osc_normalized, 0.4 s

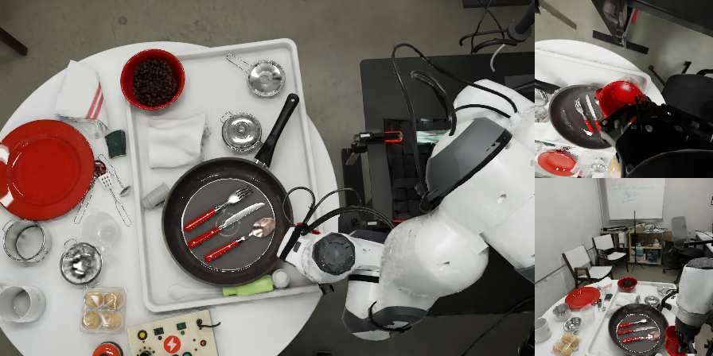R 335 153 142, 2 -2 -100, -25 97 -2, 7. Camera 444 244 1497, -2 -22 -98, -100 8 0

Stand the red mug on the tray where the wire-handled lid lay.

[0.156, -0.311, 0.010, -0.015, -0.002, -0.009, 1.00]
